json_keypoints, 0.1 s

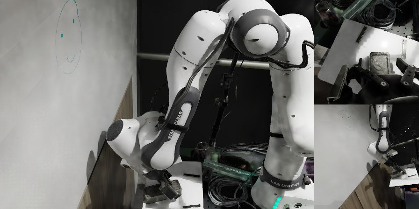R 336 7 76, -50 -18 -85, -37 93 2, 88. Camera 311 770 976, 9 -80 -59, -99 -11 0
{"arm": {"points": [395.9, 28.9, 177.9, 356.2, -42.7, 74.9, 316.3, 57.4, 77.1]}}

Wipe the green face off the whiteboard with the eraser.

{"arm": {"points": [395.9, 28.9, 177.9, 348.8, -24.2, 75.3, 323.7, 38.9, 76.7]}}
